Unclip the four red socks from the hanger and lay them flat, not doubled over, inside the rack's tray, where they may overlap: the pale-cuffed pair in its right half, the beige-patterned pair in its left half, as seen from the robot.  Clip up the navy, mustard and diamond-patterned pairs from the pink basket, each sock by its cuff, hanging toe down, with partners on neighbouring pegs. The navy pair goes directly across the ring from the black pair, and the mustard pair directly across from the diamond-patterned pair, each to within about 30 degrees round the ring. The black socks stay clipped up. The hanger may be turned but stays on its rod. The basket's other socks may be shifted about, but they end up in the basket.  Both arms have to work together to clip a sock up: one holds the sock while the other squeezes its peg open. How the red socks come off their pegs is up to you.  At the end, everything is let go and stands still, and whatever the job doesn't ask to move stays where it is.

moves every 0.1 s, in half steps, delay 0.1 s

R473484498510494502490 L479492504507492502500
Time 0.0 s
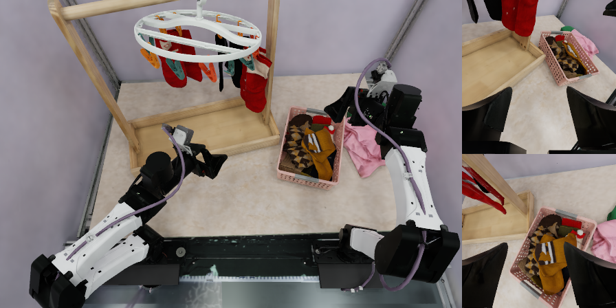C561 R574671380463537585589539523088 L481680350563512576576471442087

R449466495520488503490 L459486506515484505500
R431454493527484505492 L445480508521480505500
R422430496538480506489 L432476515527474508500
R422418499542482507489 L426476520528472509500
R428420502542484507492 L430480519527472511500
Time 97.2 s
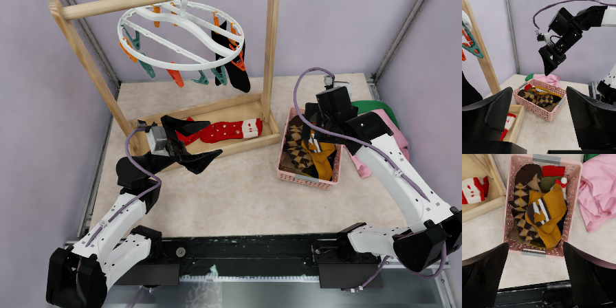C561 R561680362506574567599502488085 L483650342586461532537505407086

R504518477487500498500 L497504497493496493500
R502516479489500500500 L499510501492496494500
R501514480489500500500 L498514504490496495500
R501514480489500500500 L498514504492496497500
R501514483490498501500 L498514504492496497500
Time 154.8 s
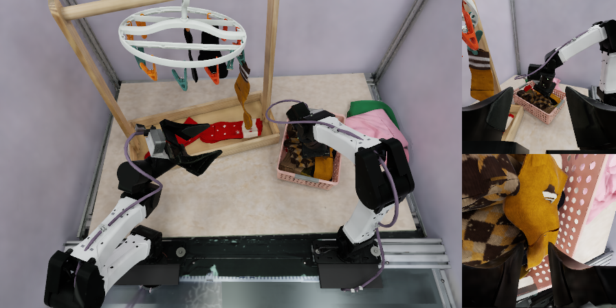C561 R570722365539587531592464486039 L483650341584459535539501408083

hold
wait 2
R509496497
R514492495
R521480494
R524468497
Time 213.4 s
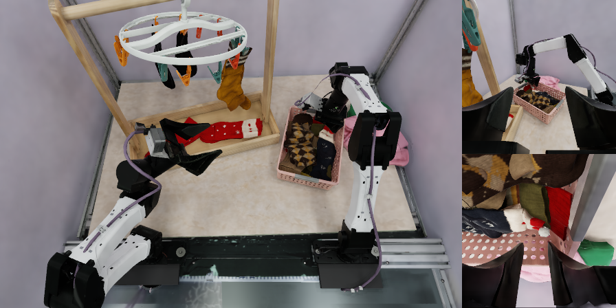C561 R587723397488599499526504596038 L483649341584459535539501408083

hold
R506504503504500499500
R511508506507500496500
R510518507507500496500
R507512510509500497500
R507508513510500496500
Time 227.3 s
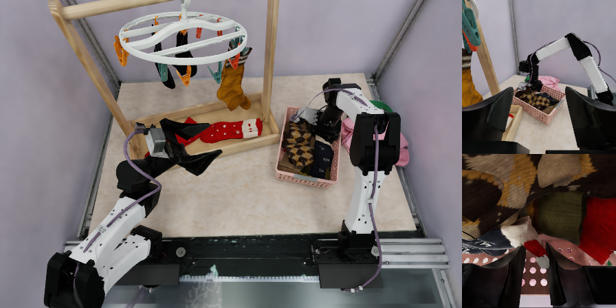C561 R584734391490599500526502596028 L483649341584459535539501408083

R495466494506500500489
R495464494506500500478
R495458494507500502485
R494460497507500502492
R496464498
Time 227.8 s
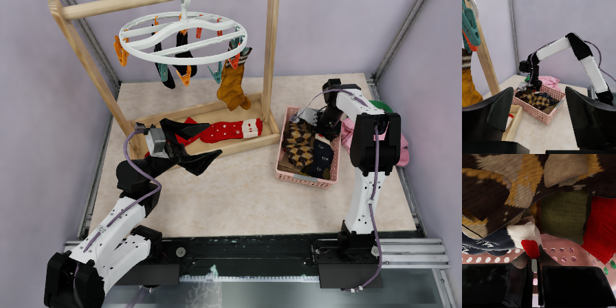C561 R584733390490599500526502596004 L483649341584459535539501408083

R496448498
R496434498
R496416501
R496400504507500502497
R496410507508500500497
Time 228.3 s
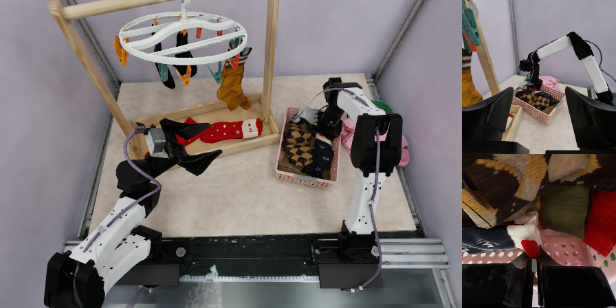C561 R584729390490599500526503596003 L483649341584459535539501408083

R496428504507500502497
R496446498507500502497
R496456501
R497458503507500502497
R496458504507500502497
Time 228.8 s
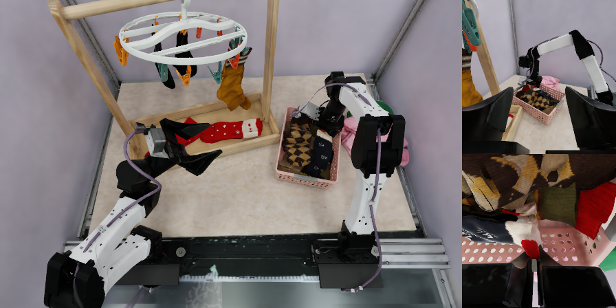C561 R584725390490599500526503596003 L483649341584459535539501408083

R496460504507500502497
R496468507507500502497
R496484504
hold
R499508501
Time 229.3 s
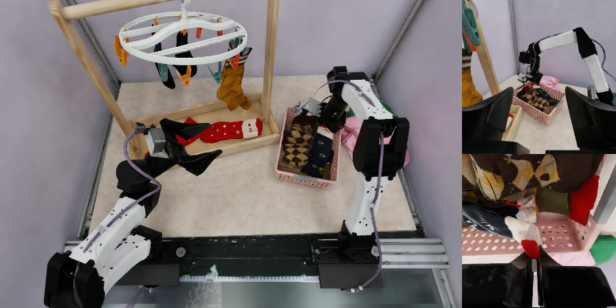C561 R584719390490599504526499596003 L483649341584459535539501408083

R499510501
R499510501
R499510501
R500510500
R499510499
R499510499
R500508500
R501508499
R501508499
R501478499503500500498
R500446500507500502498
R500426500510500502498
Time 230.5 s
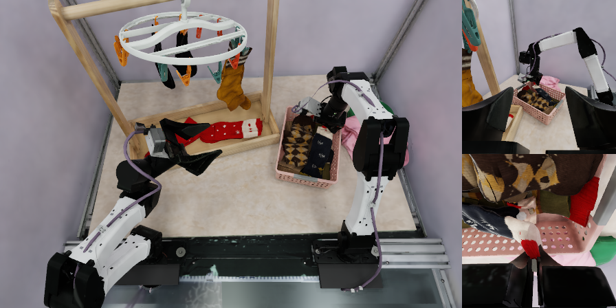C561 R583719390489599503526500596003 L483649341584459535539501408083

R500400503517502503498
R501384499521502502498
R503372497525502504498
R502392496523502504498
R503394494523502504498
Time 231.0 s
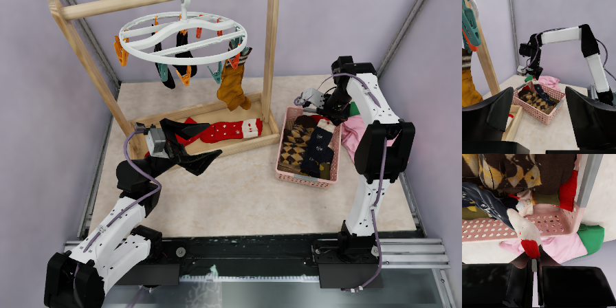C561 R583704391487598512527491596003 L483649341585459535539501408083

R504396493523502504498
R504386496525504504498
R504396496525504504498
R506390495528504504498
R506388492528504504498
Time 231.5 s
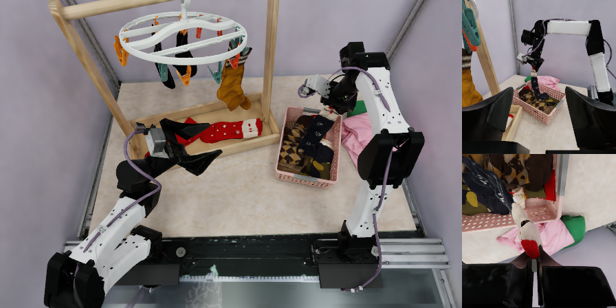C561 R582691392485597522527483595003 L483649341585459535539501408083

R506380495531504504498
R506396495528504504498
R488404478524504508498 L507498493510494505500
R470412462519504512498 L516496488521490511500
R465418459515504513498 L519496485525486512500
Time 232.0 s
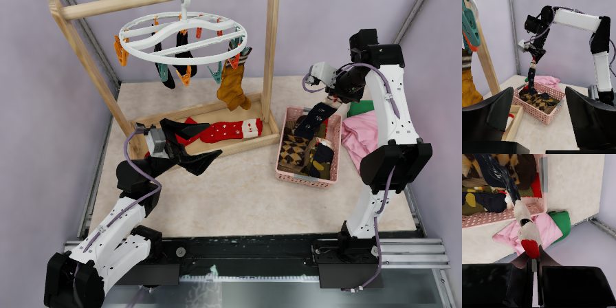C561 R581676391483593534530472591003 L484649340585460533538505408083

R448424450512504516498 L517496492526482514500
R437432444509504519498 L514500503526476514500
R428444438505506520498 L514500506526474516500
R444454449505506517498 L510500510521478513500
R445460447502508517498 L508496509524476514500
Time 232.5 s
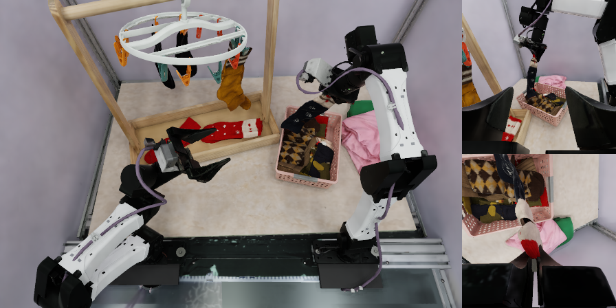C561 R569667383474590536533473591003 L489649335587461530541523412083

R445464444501508518498 L508496509524476514500
R435466440499508520498 L513496502526476514500
R448470447499506517498 L510494502522480512500
R447470446499506517498 L507492504525478512500
R447470446499508517498 L508490506526476514500
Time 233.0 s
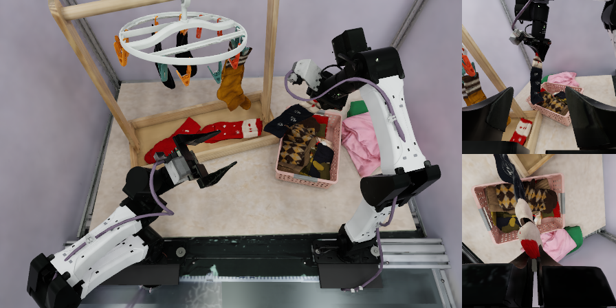C561 R559663375467588536536477590003 L492649333587462531545536418083

R435470440498508518498 L511490500528476515500
R448472450499506517498 L508490500524480511500
R451470450499508517498 L506488503525478512500
R451472450498510518498 L504490504525476512500
R437470444499508520498 L510488499529476514500
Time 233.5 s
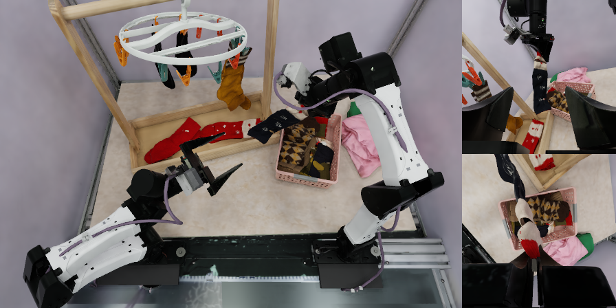C561 R547659365460585533540484590003 L495649331587464533548552430083

R448472453499506517498 L507488499524480511500
R452468455501510518498 L507490502525478512500
R449468457502512520498 L507490504526476514500
R435464451502510520498 L513490502529476514500
R449466463505508517498 L510488502525482512500
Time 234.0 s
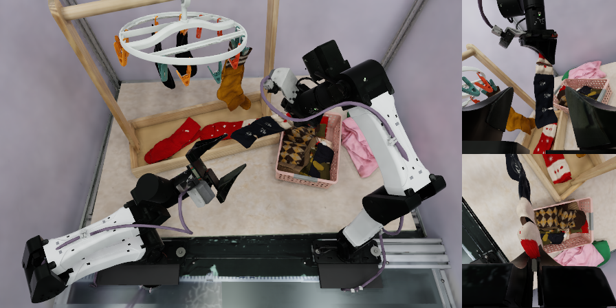C561 R534656354452583529541492591003 L498647328587464534549565442083

R450462470506512519498 L508488503525480512500
R450458476508514520498 L510486502527478511500
R440452471511514523498 L513484496529478511500
R446452474512512524498 L510484496525482509500
R455448484513514523498 L503478503525482506500
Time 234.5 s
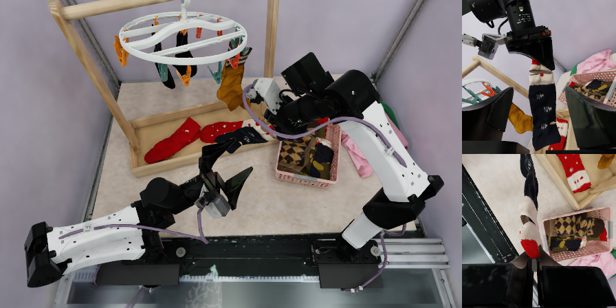C561 R524655345448582525541499591003 L503650326589469535545576453083

R465448492513516523498 L497470503523482501500
R466452493513514520498 L500470500520486501500
R466454496513512520498 L501472499518488499500
R472456502515510519498 L500470500517490498500
R477456508515510519498 L496470501516490496500
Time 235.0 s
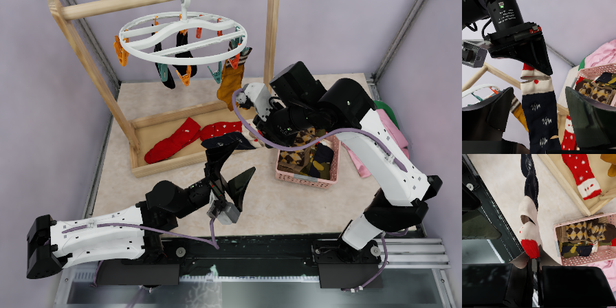C561 R516653338444579525544503590003 L505650326588471537542584465083

R480458508516510518498 L497470500513492496500
R481458509516508518498 L496470498511492495500
R480456508516508518498 L499470499510494493500
R481458509516508518498 L499472499510494493500
R485458511515508516498 L497472500509494495500
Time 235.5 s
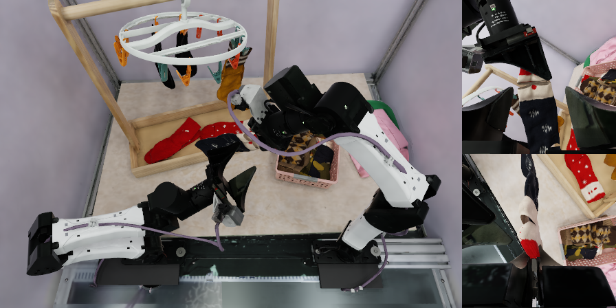C561 R513652337442578525545505589003 L505650325588471538541586470083

R490460515516508515498 L494472500507496493500
R495460518516508515498 L494470500506496492500
R497464520515506513498 L494474500503496492500
R495464518515506513498 L494474500503498492500
R495464518515506513498 L494476500503498492500
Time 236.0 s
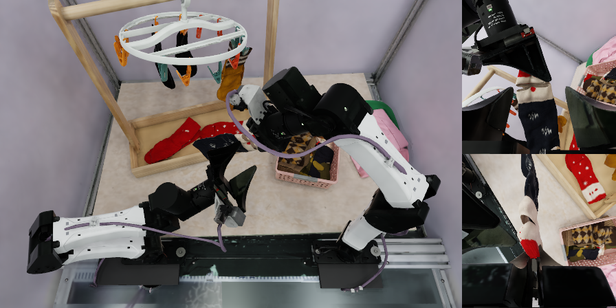C561 R512651336442577526546505589003 L505649325587471539541587473083

R497466517515506513498 L496484501503498494500
R498472513512504510498 L499492501
R500480506508502506498
R498494504
R497504503
